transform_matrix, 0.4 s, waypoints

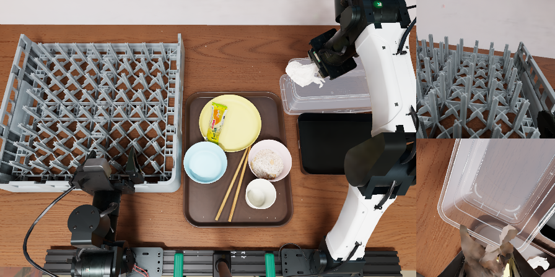R 471 -241 184, 24 2 -97, -86 -47 -22, 30. L 245 259 165, 99 3 -12, 5 -99 11, 92. Camera 63 33 793, 33 0 -94, 1 -100 0
right matrix: 0.458 -0.856 0.238 0.471 -0.884 -0.467 0.018 -0.241 0.096 -0.219 -0.971 0.184; gripper: 0.030
left matrix: 0.119 0.046 0.992 0.245 0.111 -0.993 0.033 0.259 0.987 0.106 -0.124 0.165; gripper: 0.092

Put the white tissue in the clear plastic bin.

right matrix: 0.061 -0.989 0.137 0.499 -0.998 -0.063 -0.012 -0.322 0.020 -0.136 -0.990 0.131; gripper: 0.007
left matrix: 0.119 0.046 0.992 0.245 0.111 -0.993 0.033 0.259 0.987 0.106 -0.123 0.165
